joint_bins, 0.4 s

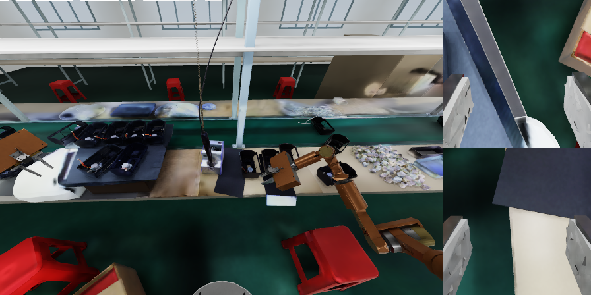R joints 140 -68 -91 -91 69 96 -55, 602 -200 158, 7 67 -74, 100 -4 5, 34. L joints 45 21 -81 -69 -100 105 104, 556 720 288, -10 -42 -90, -94 35 -6, 34. Base. Camera 208 -1 741, 73 1 -69, 0 -100 0

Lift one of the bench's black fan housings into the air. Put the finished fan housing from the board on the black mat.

128 128 128 128 128 128 128 104 128 128 128 128 128 128 128 103 143 122 129
